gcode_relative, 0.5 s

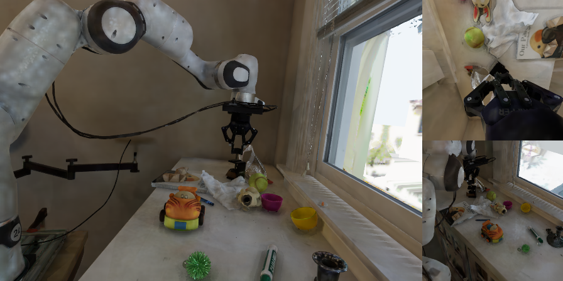R 645 276 109, -1 -1 -100, -92 40 0, 32. Camera 329 -562 266, 24 96 -14, 97 -23 8

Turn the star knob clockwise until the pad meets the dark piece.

G91 G1 X-0.3 Y0.5 Z-0.2 A0.1 B-0.3 C-55.9 S0.4
